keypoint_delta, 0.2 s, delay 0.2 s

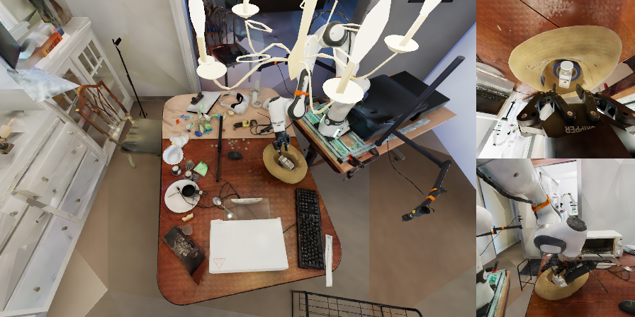R 296 1056 744, 24 84 -49, 80 12 59, 54. Camera 1195, 0 84 55, 100 0 0

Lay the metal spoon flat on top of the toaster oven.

R502502503506503507499500502
